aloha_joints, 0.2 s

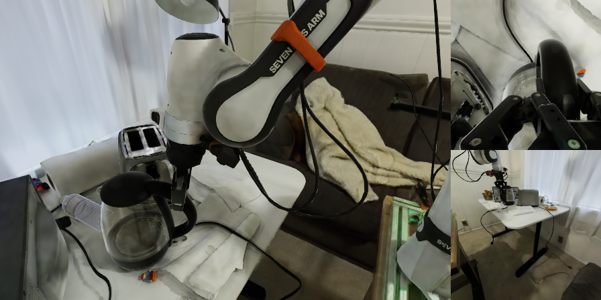R joints 14 10 10 -131 -3 151 -7, 522 239 164, 15 10 -98, -56 83 0, 37. Camera 208 544 551, 46 -73 -51, -84 -54 1
[0.245, 0.174, 0.171, -2.285, -0.049, 2.631, -0.126, 0.42]

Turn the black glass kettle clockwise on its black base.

[0.252, 0.176, 0.169, -2.286, -0.057, 2.634, -0.095, 0.00]
